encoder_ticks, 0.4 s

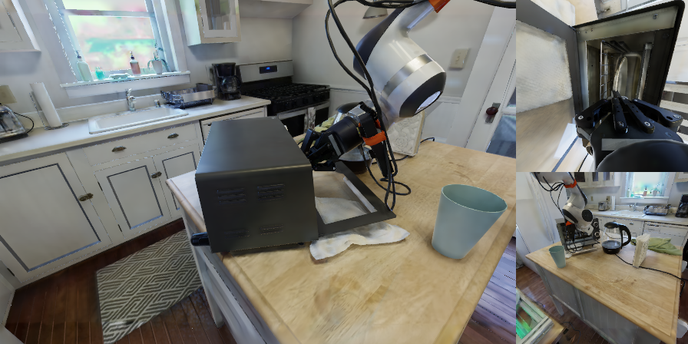R joints -37 26 34 -122 79 140 -43, 637 95 126, 43 75 -50, 27 42 87, 3. Camera 306 465 380, 71 -53 -47, -63 -78 -6
1625,2342,2436,655,2950,3636,1559,3

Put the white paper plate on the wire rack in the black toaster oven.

1636,2365,2435,671,2965,3657,1538,0
